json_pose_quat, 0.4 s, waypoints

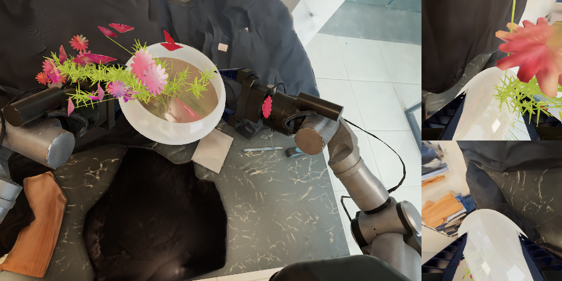R 584 -83 162, 66 58 -49, -58 -2 -81, 88. L 579 149 166, 69 -54 -48, 58 2 81, 87. Camera 161 196 851, 35 -31 -88, -12 -95 29
{"right": {"position": [0.584, -0.083, 0.162], "rotation": [0.494, -0.704, 0.497, -0.117], "gripper": 0.088}, "left": {"position": [0.579, 0.149, 0.166], "rotation": [0.492, 0.688, 0.518, 0.130], "gripper": 0.087}}

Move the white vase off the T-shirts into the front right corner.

{"right": {"position": [0.559, -0.125, 0.171], "rotation": [0.503, -0.695, 0.500, -0.119], "gripper": 0.085}, "left": {"position": [0.557, 0.088, 0.172], "rotation": [0.506, 0.691, 0.502, 0.118], "gripper": 0.084}}
